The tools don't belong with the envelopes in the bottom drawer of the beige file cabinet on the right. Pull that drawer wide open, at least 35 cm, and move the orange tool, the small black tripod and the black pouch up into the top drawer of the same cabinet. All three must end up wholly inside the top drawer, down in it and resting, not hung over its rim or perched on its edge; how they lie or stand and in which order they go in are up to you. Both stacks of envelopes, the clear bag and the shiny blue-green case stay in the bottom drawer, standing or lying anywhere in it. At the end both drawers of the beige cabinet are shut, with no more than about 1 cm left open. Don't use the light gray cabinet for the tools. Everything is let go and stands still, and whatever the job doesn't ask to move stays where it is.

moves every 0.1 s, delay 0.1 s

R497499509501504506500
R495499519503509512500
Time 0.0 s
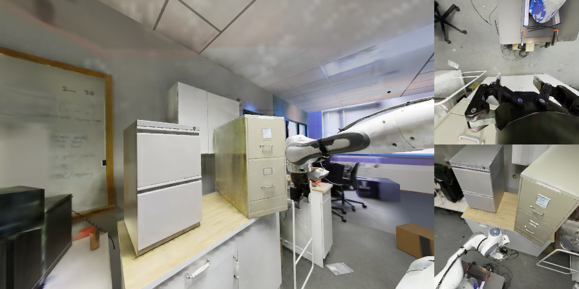C499 R605583417506600501417506444083e630507301

R491497538505517524490
R489494552506523532490
R491491565506529537485
R492488572506532539493
R495487577506533539487
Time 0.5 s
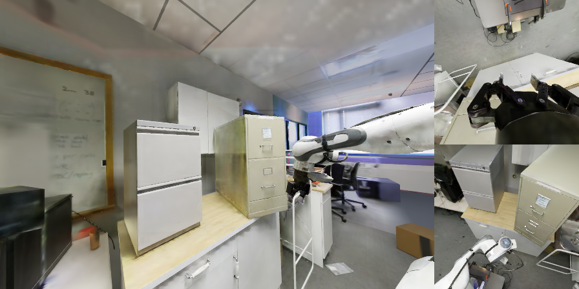C499 R602582433469594513409475468066e631506306

R497486578506533538493
R501486579506534537487
R505486579506535536493
R510487579505536535489
R514488578505536534494
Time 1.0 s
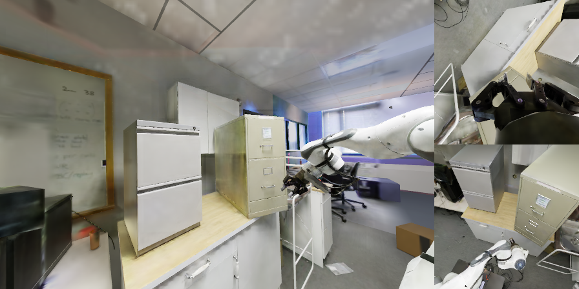C499 R601578457441571538424435502051e631505316

R518489575504536531500
R521490572503536529500
R520492562503532524500
R519494554502528521500
R516495542502522515500
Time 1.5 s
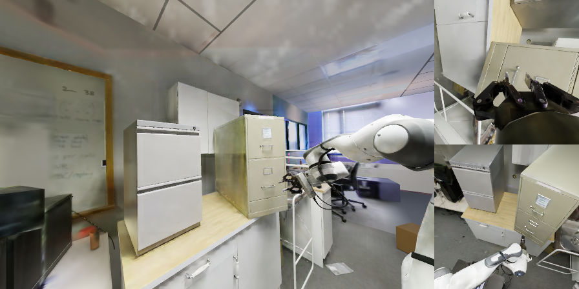C499 R607575481441543568464410526046e627504328

R514495533502517511500
R510495522502511506500
R507495515502506502500
R505495510502503500500
R504495507
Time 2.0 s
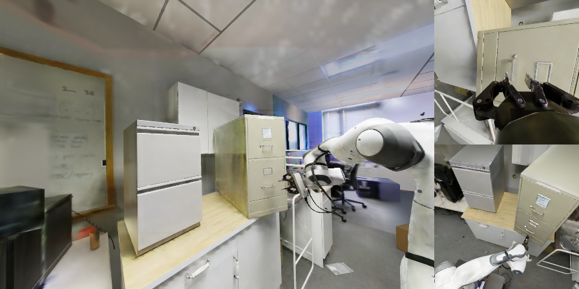C499 R610575489448536578480407530046e623505334

R503495506
R502496506
R501497505
R501499503
hold
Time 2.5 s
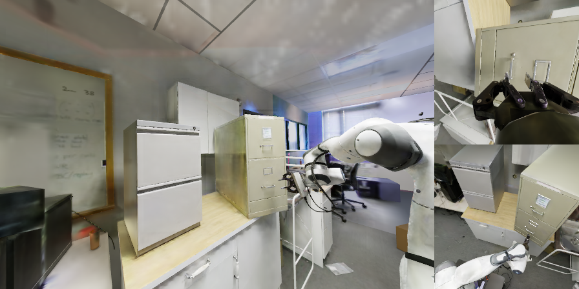C499 R611573490449535579481406529046e622505335

hold
hold
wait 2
R492509510
R484519520500499500500
R479523528
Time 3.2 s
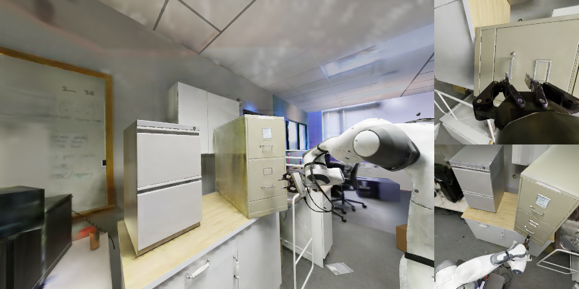C499 R610574492450535579481406529046e621505336

R476525534
R479521533
R483516530
R487511524
R490507519
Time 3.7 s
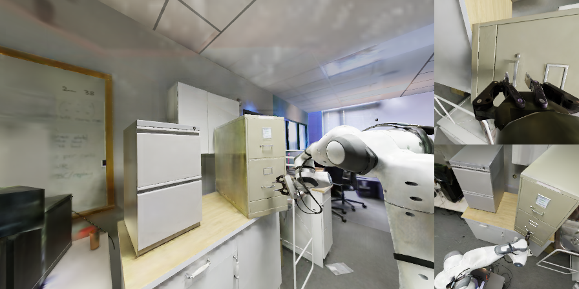C499 R603581501450536579480407529046e612508347

R493504513
R494503509
R496501505
R497501503499499503500
R498500501499499503500
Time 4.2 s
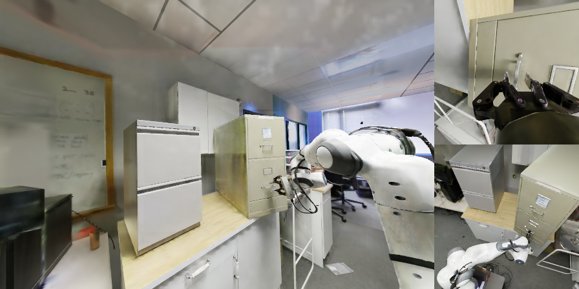C499 R601583506451536579478407529046e608510352

R498500500499499503500
R498500500499499503500
R498500500499499503500
R498500500499499503500
hold
hold
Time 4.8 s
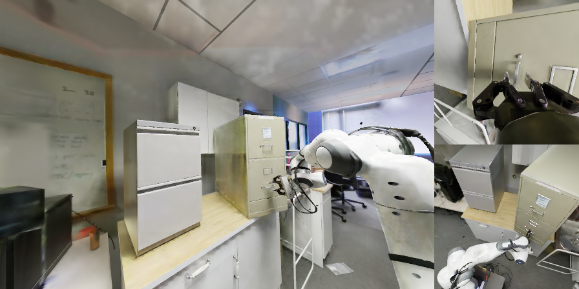C499 R600583506449535579479406529046e608510352

hold
hold
hold
hold
R500501500500500499483
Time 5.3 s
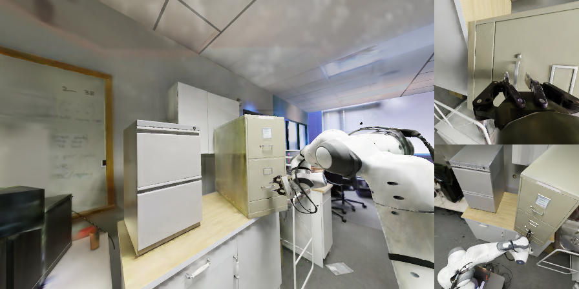C499 R600583506449535579481406529046e608510352

R500501501500500499483
R500501500500500499460
R500501500500500499467
R500501500500500499475
R500501500500500500484
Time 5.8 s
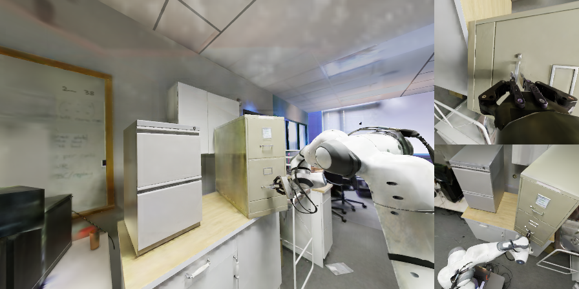C499 R600583506449535579481406529014e608510352

R500499500500500500488
R500499500500499499488
R500499500500499499488
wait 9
R503499492
R506499485
R512499468
R518499452
R527499429500497499490
R535499411501496499490
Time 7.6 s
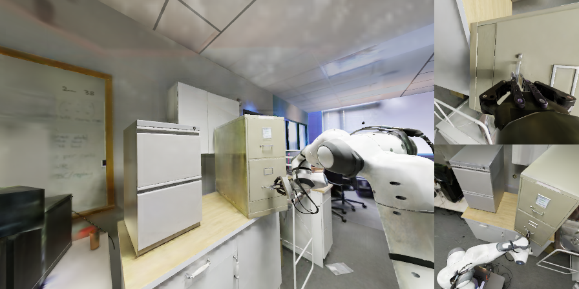C499 R602583502449536578480407531012e612508347

R540499397502496500490
R544498390503496500490
R545498387504496499490
R546498388504496499490
R546498390505496499490
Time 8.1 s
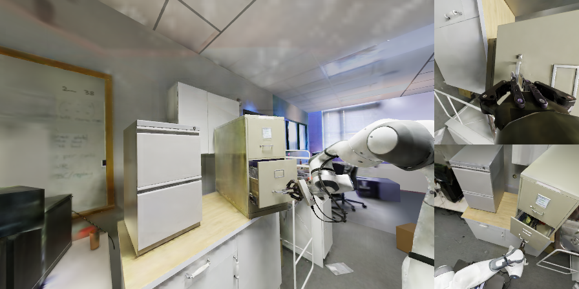C499 R612583473444538574479407531013e629506323

R546498393504497499490
R545498397504498499490
R545498400505498499490
R544498402505498499490
R544498405505498499490
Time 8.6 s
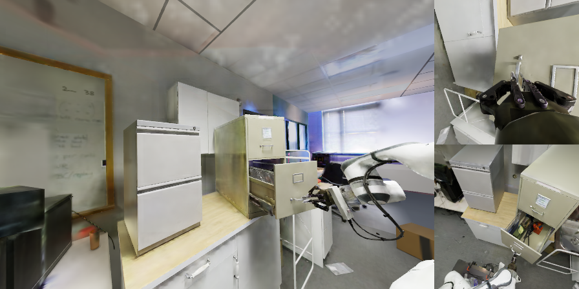C499 R624583442438537570478407530013e637512293

R544499407504499498490
R543499410504499498490
R541499417504499498490
R539499424505499498490
R535499436504500498490
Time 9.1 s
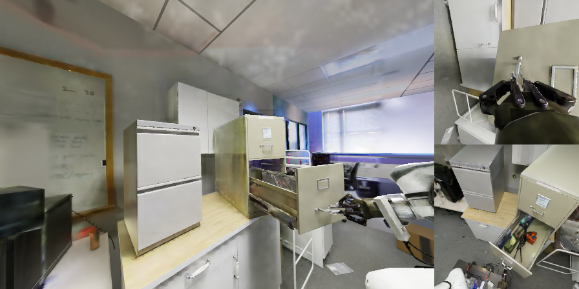C499 R637583408434536566477407528013e624522268

R532499445504500497490
R527499458503500497490
R524499466503500497490e485507493
R520499478503500497490e492503497
R517499487503500497490
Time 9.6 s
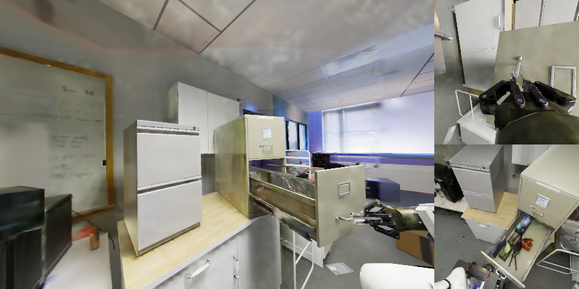C499 R642583393433535565477406526013e615527262

R515499493503500496490
R514499495503500496490
R514499495503500496490
R514499495503500496490
R514499495503500496490
R514499495503500496490
R511499496502500497490
R508499497
R505500498501500499490
R502500499
R500500500500500500490
R500500500500500500514
R500500500500500500512
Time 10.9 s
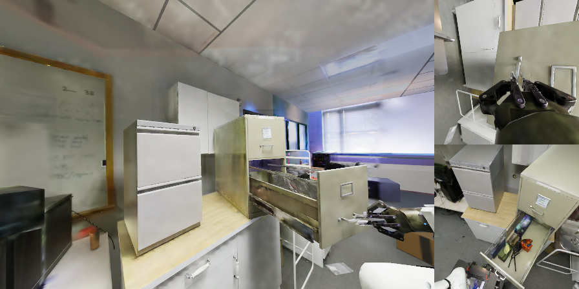C499 R643583392432535565478406527013e613527262

R500500500500500500512
R498501500500500500505
R496502500
R496502500
R496502500
R496502500
R497502500
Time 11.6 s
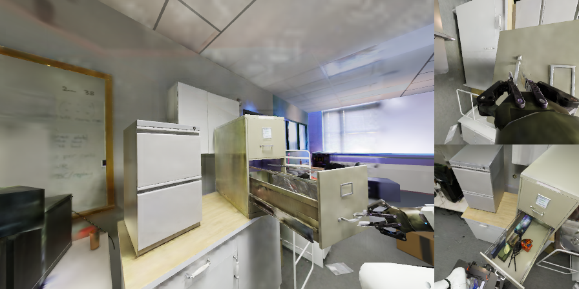C499 R643583392433535565477406527025e613527262

R498501500
hold
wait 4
R509496490
R517492481
R528472472504498493500
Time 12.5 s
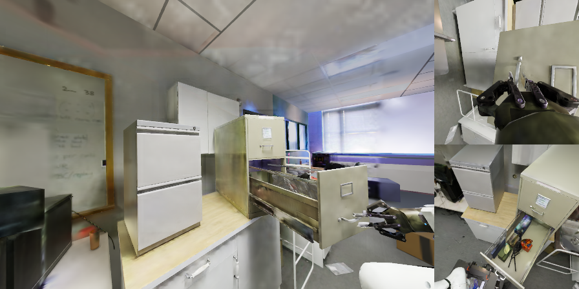C499 R644583391433535565477406527025e613527261

R535451466508496486500
R532428473513494476509
R526414482516492468509
R513408495516491463514
R505407503516490460507
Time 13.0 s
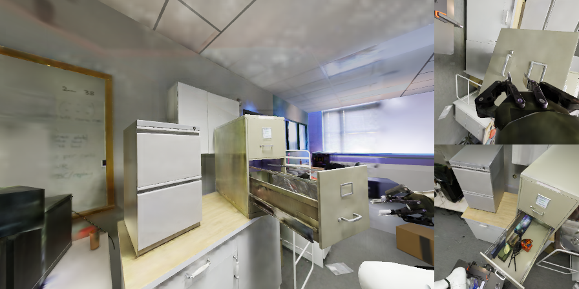C499 R656560384442543569452413514036e609532258

R496410514514488459513
R493412522514487458507
R487418535511486457513
R483424545509485456507
R474446559502482458513
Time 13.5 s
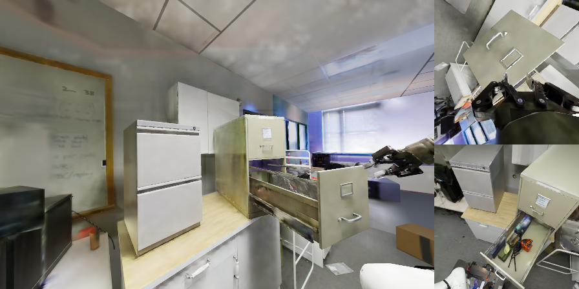C499 R653530390459556572417444496053e609533257

R468465571496480459507
R465491581490479464507
R464508586486479467500
R469517580485481473500
R473518572486482477500e518455573
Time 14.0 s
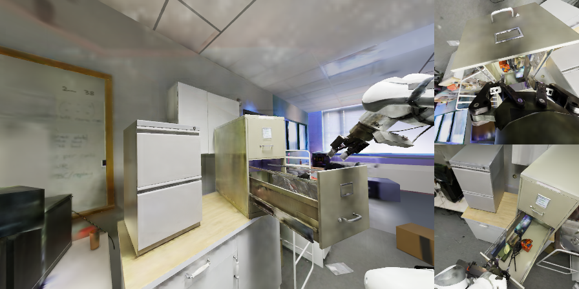C499 R637522412475576561403485479065e615520270

R481513556489486483500e515467561
R485507543492488487500
R492499527496491492500
R497495515498493495500
R500493506499495497500
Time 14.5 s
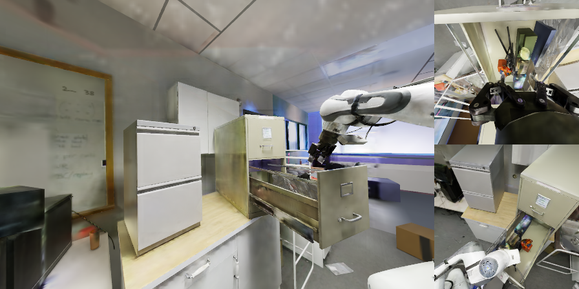C499 R630529430483586548405499468065e618510287

R500494502500495497500
R499495501499495497500
R499497501499496498500
R498498501499497499500
R499499502
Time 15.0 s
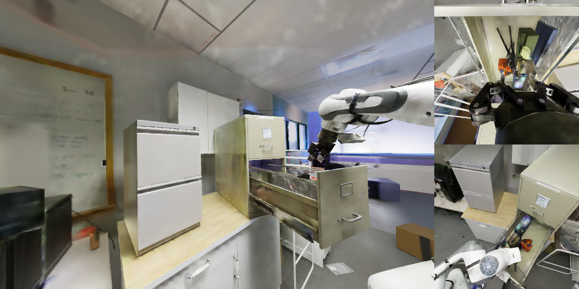C499 R630527430484586548406501466065e619509289

hold
hold
hold
hold
hold
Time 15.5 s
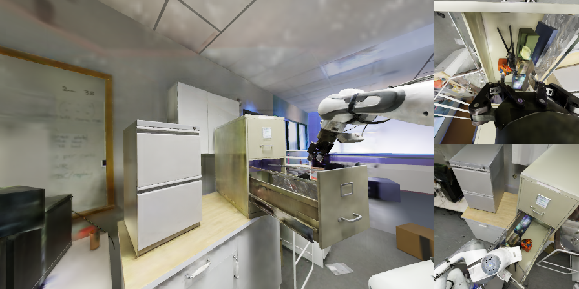C499 R630527431483587547406501465065e619509290

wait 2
R497508501
R495515503
R492528508501500500500
R490539512503500500500
R489546518503500500500
R489548520
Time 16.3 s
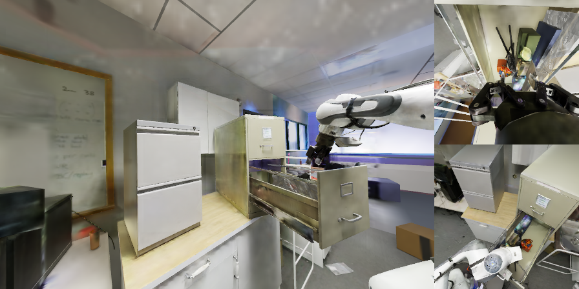C499 R629533433483587546407500464065e620509290

R489542519
R490537519
R492528516503501501500
R493522513503501501500
R494513508503501501500
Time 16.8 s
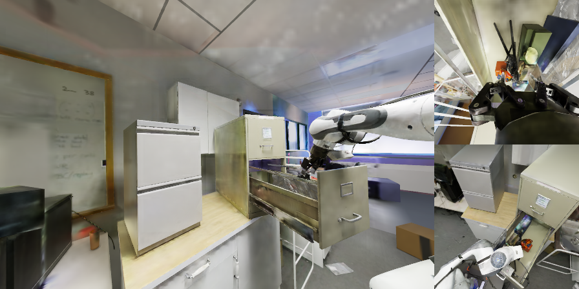C499 R626547439483587546407501464065e620508292

R495507505503501501500
R495503503503500501500
R496502503503501502500
R496502503503501502500
R496503501
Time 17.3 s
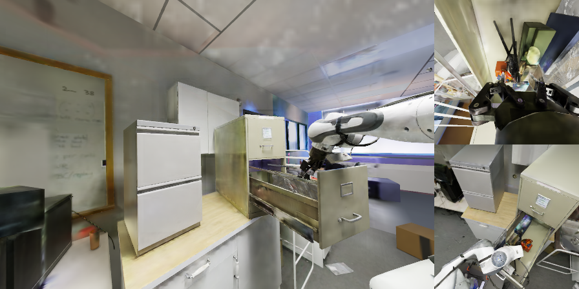C499 R625549441484587547407502464065e620508293

R497502499
R498501498
R500499497
R501499498
R502499499
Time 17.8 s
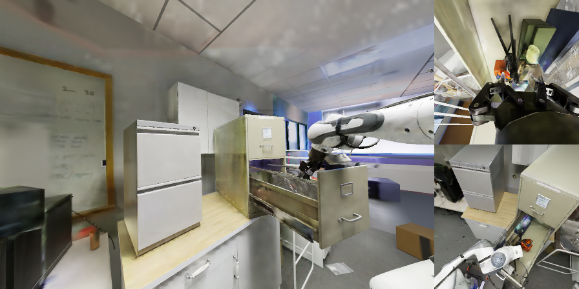C499 R624550441482586548406501465065e620508292

hold
hold
hold
hold
R500500501499499499460
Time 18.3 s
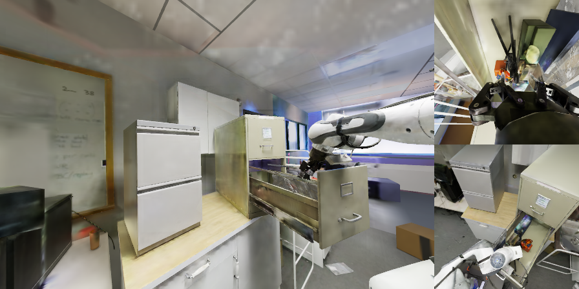C499 R625550441483586549406501465065e619508291

R500500501499499500460
R501500501499500500460
R501500501499500500460
R501500501499500500460
R501500501499500500466
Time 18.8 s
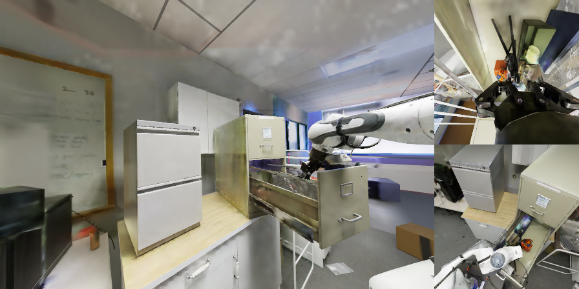C499 R625550441483586548406501465033e619508291

R500500501499500500468
R500500501499500500468
R500500500500500500468
hold
hold
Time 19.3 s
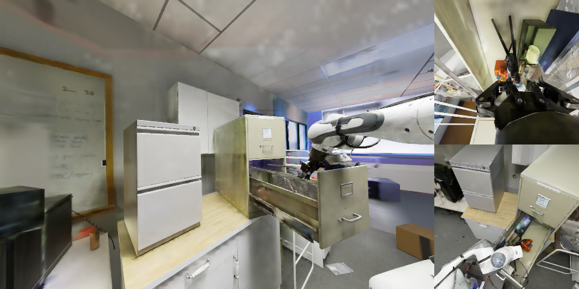C499 R625550441483586548407501465033e619508292

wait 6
R500490500
R500480500
R502461501502501499490
R504443503504503497490
R503435506507504498490
R502434506508506499490
R501444506507507500490
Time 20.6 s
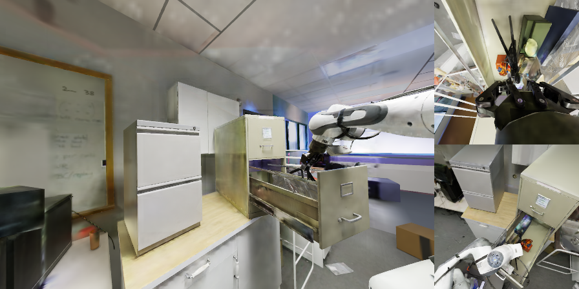C499 R625536442483584552407503465033e619508292

R500453504506507500490
R500469502504505500490
R501481501502504500490
R502490500500504500490
R502493500500504500490
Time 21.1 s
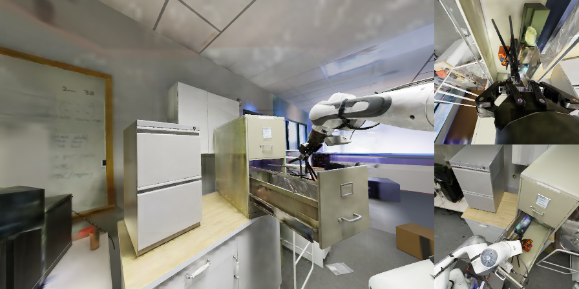C499 R624524443484580558406505467033e619508292

R502493500500504500490
R502493500500504500490
R502493500
R503495500
R503498500
